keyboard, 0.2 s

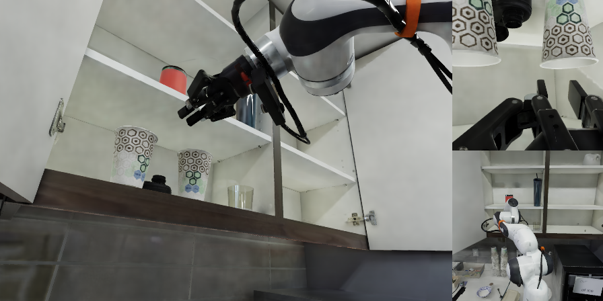R -92 -279 470, -80 46 40, -47 -5 -88, 29. Camera 542, -2 -40 92, 100 -4 0

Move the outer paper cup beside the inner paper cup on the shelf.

> x1
